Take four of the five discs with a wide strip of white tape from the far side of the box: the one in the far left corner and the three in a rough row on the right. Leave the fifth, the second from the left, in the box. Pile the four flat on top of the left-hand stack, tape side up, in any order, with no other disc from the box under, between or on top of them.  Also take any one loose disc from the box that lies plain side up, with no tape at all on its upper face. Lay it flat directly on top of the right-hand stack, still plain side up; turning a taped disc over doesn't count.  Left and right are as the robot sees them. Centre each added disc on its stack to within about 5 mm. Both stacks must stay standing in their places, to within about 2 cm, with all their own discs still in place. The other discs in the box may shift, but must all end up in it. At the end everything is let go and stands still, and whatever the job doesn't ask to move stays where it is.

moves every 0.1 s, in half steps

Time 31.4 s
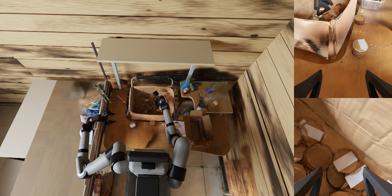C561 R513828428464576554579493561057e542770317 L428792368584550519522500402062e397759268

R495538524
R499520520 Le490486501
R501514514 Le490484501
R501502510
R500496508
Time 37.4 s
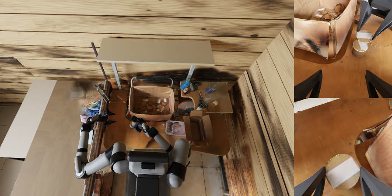C561 R462807361431563536547501588048e553783283 L428792368584550519522500403062e395756268

R498532504504502502500
R500510508
R500504506
R503496510
R503494510
R503494510
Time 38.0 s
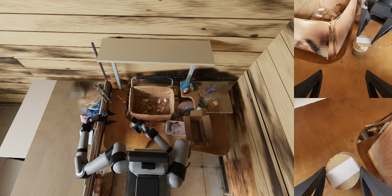C561 R462811360431563536547501588048e553784281 L428792368584550519522500403062e395756268

R503494510
R502496508
R500498504
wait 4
R496500504
R492502506
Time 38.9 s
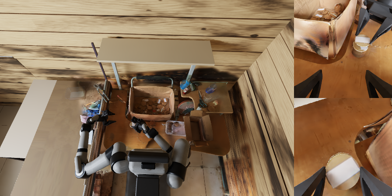C561 R462812361432563537547500588048e553783282 L428792368584550519522500403062e395756268

R492508504
R490508505
R494510502
R496508502
hold
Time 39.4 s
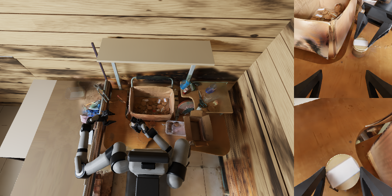C561 R460814362431563537547500588048e552784282 L428792368584550519522500403062e395756268

hold
hold
hold
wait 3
R500500500500500502514
R500500500500500502506
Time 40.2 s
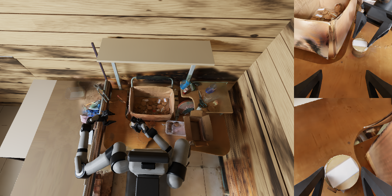C561 R461813363431562538547499588054e552784282 L428792368584550519522500403062e395756268

hold
R500502494
R500502496
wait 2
R500482500
R502468500500500498500
